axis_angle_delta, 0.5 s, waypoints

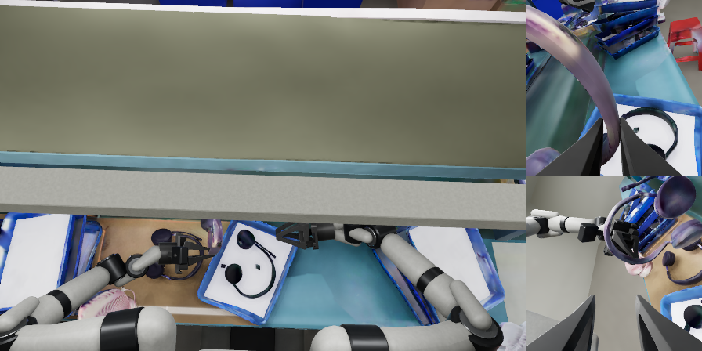R 333 -75 341, -11 99 -10, 60 -1 -80, 35. L 300 111 264, 10 -95 -28, -96 -2 -29, 14. Camera 61 -23 1298, 42 -1 -91, 2 -100 1

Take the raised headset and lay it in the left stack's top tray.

right position: 0.0 -0.4 0.1; rotation: -0.53 -0.16 0.83 0.4; gripper: 3.6
left position: -0.6 14.4 5.0; rotation: 0.61 0.60 0.51 27.9; gripper: 0.0
